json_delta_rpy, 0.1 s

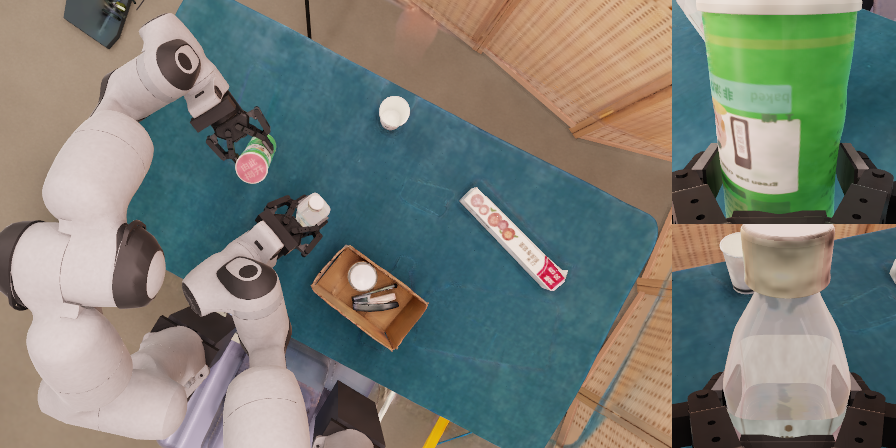R 478 131 170, 77 -28 -57, -32 -95 2, 52. L 519 308 149, -33 -77 -55, -84 50 -20, 63. Camera 445 51 1196, 3 2 -100, 51 -86 0

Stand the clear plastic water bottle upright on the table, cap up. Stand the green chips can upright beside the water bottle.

{"right": {"position": {"x": 1.4, "y": -1.2, "z": -2.0}, "rotation": {"roll": -0.3, "pitch": -1.2, "yaw": 0.0}, "grip": 0.14}, "left": {"position": {"x": -5.1, "y": -1.2, "z": -2.2}, "rotation": {"roll": -2.1, "pitch": 2.1, "yaw": 1.6}, "grip": 0.27}}
